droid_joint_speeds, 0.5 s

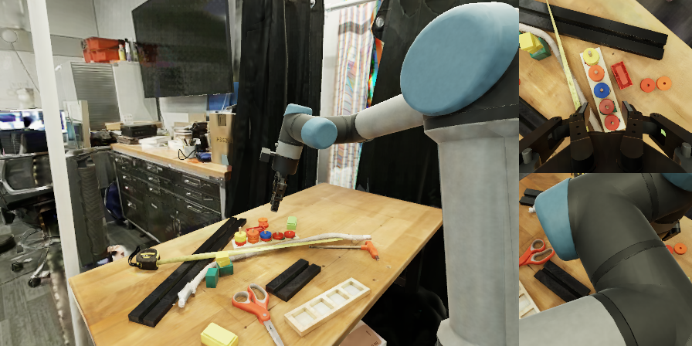R joints -205 -77 95 -112 -77 -68, 612 -71 132, 17 18 -97, 69 -72 -1, 46. Camera 80 514 437, 69 -68 -25, -70 -71 -2

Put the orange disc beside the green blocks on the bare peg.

[0.01, 0.00, 0.00, 0.00, -0.01, 0.01, 0.46]
